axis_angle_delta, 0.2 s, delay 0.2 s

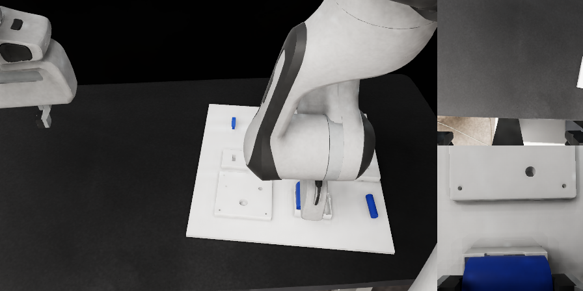R 395 -210 45, 0 1 -100, 98 -19 0, 58. L 334 247 316, 1 0 -100, 2 -100 0, 78. Camera -121 3 710, 70 -6 -71, -8 -100 0

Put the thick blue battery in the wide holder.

right position: 0.0 0.0 -0.1; rotation: -0.11 -0.99 -0.08 0.1; gripper: 2.2
